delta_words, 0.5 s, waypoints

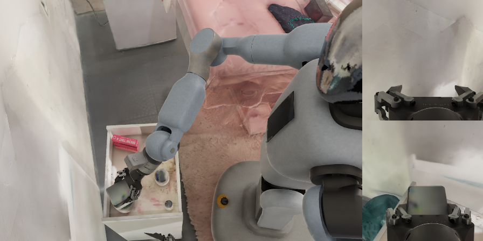R -224 1088 273, -55 77 -33, -51 0 86, 75. L -117 825 58, -88 29 38, 40 -1 92, 103. Camera 1224, 0 88 47, 100 0 0

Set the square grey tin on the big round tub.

R left 3 near 3 tipleft 1 close 11
